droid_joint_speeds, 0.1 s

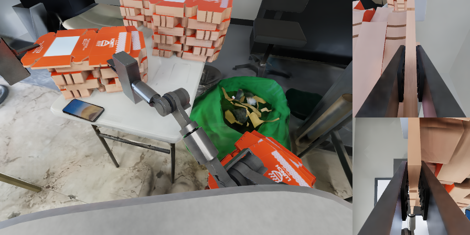R joints 140 -115 -110 -62 10 27 82, 663 178 181, 81 59 0, 0 0 -100, 8. L joints -138 -64 89 -52 -98 58 -15, 820 517 182, 77 -64 0, 0 0 100, 8. Torso joints 16. Base. Head -6 50. Camera 60 -9 553, 63 -7 -77, -11 -99 0

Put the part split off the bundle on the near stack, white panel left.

[0.00, 0.00, -0.01, 0.00, 0.00, 0.00, 0.01, 1.00, 0.00, 0.00, 0.00, 0.00, 0.00, 0.00, 0.00, 1.00, 0.000, 0.000, 0.000, 0.00, 0.00, 0.00]
